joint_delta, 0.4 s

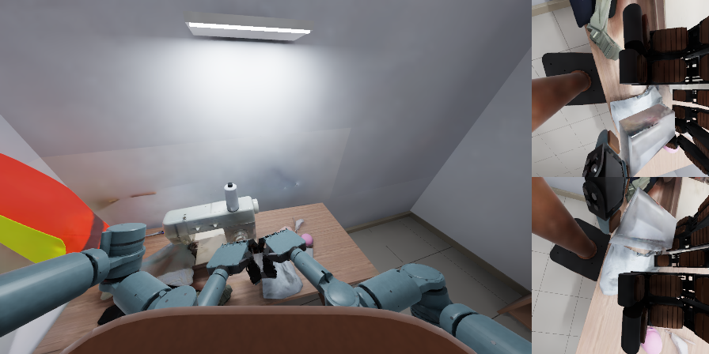R joints 144 -90 -11 104 -13 -81 -90, 326 -14 157, -38 4 -93, -93 -3 38, 77, tips -68 -62 115, -101 -165 116, -65 -153 116, -14 -82 61, 5 -92 52. L joints -143 -97 4 110 17 -110 80, 313 52 152, -31 -35 -89, 89 23 -40, 103, tips -76 60 116, -100 177 110, -75 188 107, -12 82 59, 8 92 53. Torso joints 136. Base. Camera 54 0 711, 84 0 -55, 0 -100 -1

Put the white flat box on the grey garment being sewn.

R498495503500497501505495t500500500m500500500r500500500l500500501 L502497499492502505500503t500501500i500500500m500500500r500500500l500500500 B500500500
